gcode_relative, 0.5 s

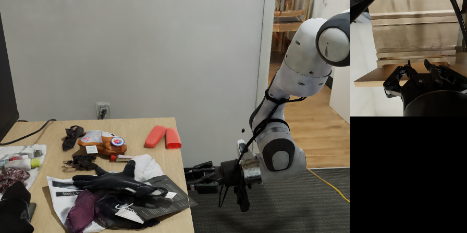R 596 -378 -92, 98 10 -19, -9 99 4, 51. Camera 559 686 605, 5 -91 -42, -100 -6 0

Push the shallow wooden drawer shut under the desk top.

G91 G1 X-23.1 Y-3.0 Z-1.5 A0.2 B0.1 C-0.1 S87.4
